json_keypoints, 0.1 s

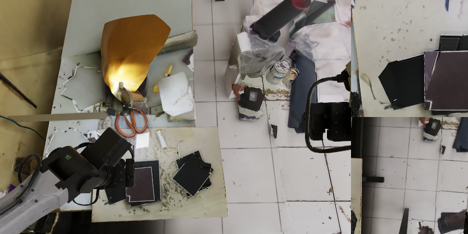R 271 -348 305, 46 3 -89, 1 -100 -2, 94. L 221 131 91, 17 -5 -98, 2 -100 5, 94. Camera 74 -30 799, 40 -2 -92, -4 -100 0
{"right": {"points": [216.5, -350.7, 411.7, 270.7, -290.7, 306.3, 271.5, -404.7, 303.5]}, "left": {"points": [199.7, 136.5, 209.4, 221.8, 74.1, 94.4, 219.4, 187.4, 88.4]}}

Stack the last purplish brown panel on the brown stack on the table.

{"right": {"points": [216.3, -350.7, 411.8, 270.5, -290.6, 306.5, 271.4, -404.5, 303.6]}, "left": {"points": [190.6, 115.7, 217.0, 216.5, 59.3, 99.5, 208.2, 173.0, 98.4]}}
